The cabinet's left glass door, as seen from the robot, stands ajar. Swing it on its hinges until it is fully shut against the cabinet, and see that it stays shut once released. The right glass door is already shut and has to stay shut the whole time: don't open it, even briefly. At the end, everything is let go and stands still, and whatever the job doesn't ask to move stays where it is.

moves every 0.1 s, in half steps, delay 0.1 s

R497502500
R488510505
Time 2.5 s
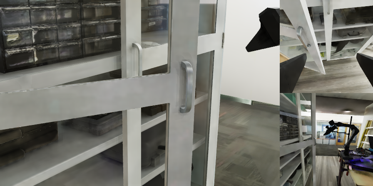C517 R560529420445564554571501571087

R476520509504500502500
R465532511505498503500
R456540510505498503500
R451548510505498503500
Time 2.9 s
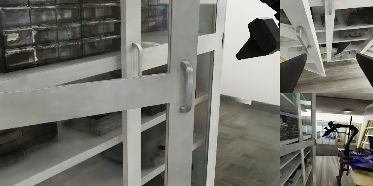C517 R554534421444562555570500572086

R445554506508498504500
R443562500509498505500
R445568494508498506500
R449570485508498509500
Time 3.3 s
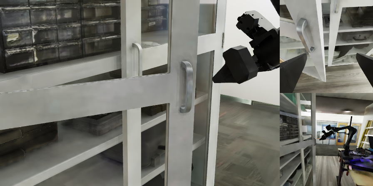C517 R544546422441558557569498573086

R454570479508498509500
R460570474509500508500
R469566469509500508500
R476562465506498508500
